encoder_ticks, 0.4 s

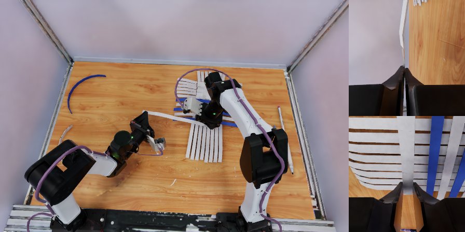R joints 15 120 98 -69 -14 -65, 365 -192 69, -9 24 -97, 98 -15 -12, 14. L joints -36 111 31 70 -3 83, 397 78 92, 83 -52 -19, -22 0 -98, 1. Camera 49 -48 855, 41 1 -91, 2 -100 0
2220,3413,3162,1264,1887,1305,14,1644,3315,2404,2844,2009,2994,1

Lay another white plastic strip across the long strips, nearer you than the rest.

2205,3423,3174,1195,2013,1287,0,1628,3322,2416,2819,1866,3052,0
